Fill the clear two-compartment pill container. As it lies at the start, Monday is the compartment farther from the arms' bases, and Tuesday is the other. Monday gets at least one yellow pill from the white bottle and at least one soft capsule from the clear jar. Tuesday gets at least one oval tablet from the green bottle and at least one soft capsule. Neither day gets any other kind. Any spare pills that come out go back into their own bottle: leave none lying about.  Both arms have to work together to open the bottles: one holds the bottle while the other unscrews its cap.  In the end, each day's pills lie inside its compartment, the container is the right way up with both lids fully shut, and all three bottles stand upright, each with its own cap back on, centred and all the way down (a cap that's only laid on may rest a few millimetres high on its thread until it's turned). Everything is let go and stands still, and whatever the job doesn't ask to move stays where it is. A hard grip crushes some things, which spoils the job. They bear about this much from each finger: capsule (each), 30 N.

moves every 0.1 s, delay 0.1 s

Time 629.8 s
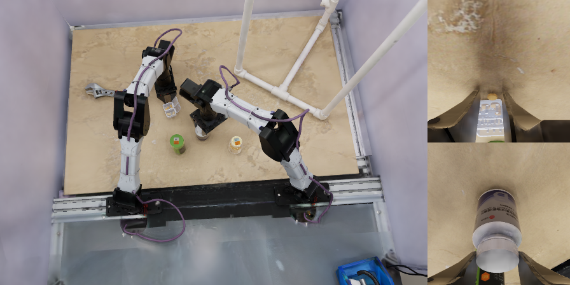C575 R493784345498600500564501423038 L457800380500600495598501521023

R501502498 L503501506
R501502499 L503501506
R501502498 L503501506
R501502498 L501500503
R501502498 L500500500501500500500
R501502499 L500500500500500500495
R501502499 L500500500500500500495
R501502498 L499500500500500500494
R501502498 L498500500499500500494
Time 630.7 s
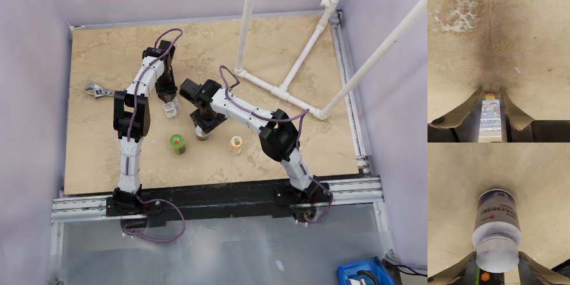C575 R493784345498600500564501423038 L458800380500600496598501520017

R501502498 L498500500499500500494
R501502499 L497500500499499500494
R501502498 L496500499499499501495
R501502498 L496500499499500501495
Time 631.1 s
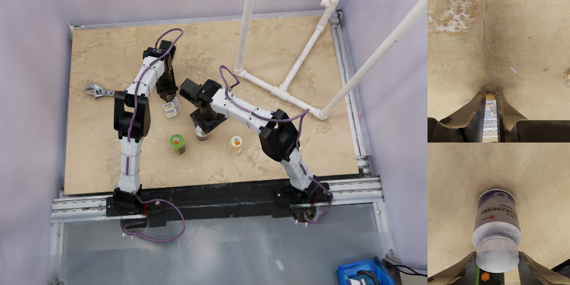C575 R493784345498600500564501423038 L459801380501600496598500520010

R501502498 L496500498499500501495
R501502499 L496500498499500501495
R501502498 L496500498499500501495
R501502498 L496500498499500501507
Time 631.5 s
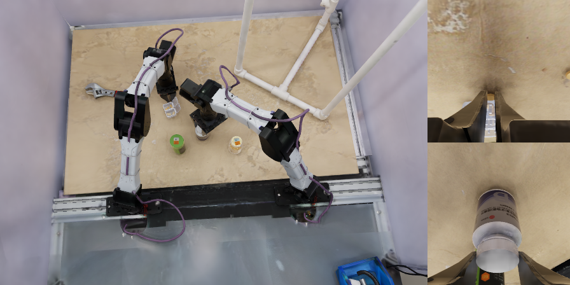C575 R493784345498600500564501423038 L459801380501600497598499521008

R501502498 L496500498
R501502498 L496500498
R501502498 L496500498
R501502499 L496491499
R501502499 L495482501
R501502499 L496473502
